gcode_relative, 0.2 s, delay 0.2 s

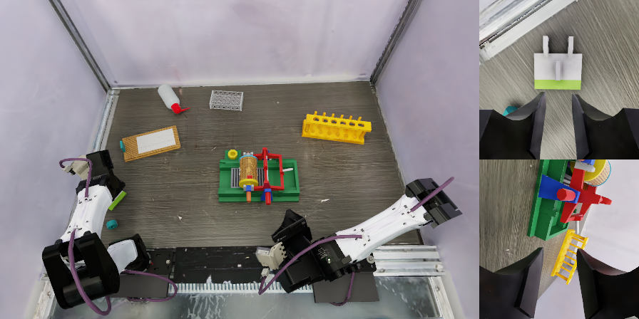R 97 -150 124, 75 42 -51, 44 26 86, 40. L 213 426 77, 34 54 -77, 85 -53 0, 31. Camera -171 -29 950, 50 2 -87, -1 -100 -3

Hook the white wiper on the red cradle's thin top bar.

T1 G91 G1 X0.0 Y0.0 Z0.0 A0.0 B0.0 C0.0 S40.5
T2 G91 G1 X2.7 Y8.4 Z-14.2 A0.0 B0.2 C0.2 S30.1
